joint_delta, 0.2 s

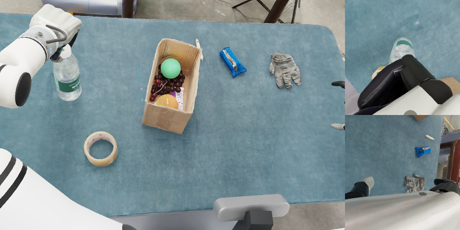R joints 7 -69 3 -84 -90 89 -4, 358 -376 219, 51 41 -76, 78 15 61, 105, tips -7 72 139, -18 162 146, -16 82 75, -38 83 72, -49 78 67. L joints -61 -34 -2 -104 53 25 17, 464 329 280, 1 2 -100, 88 -48 0, 31, tips 3 89 119, 29 116 146, 25 75 72, 42 70 77, 58 68 66. Camera 9 204 880, 43 -17 -89, -7 -99 15

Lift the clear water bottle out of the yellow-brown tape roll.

L456443536564402494534469t500500500
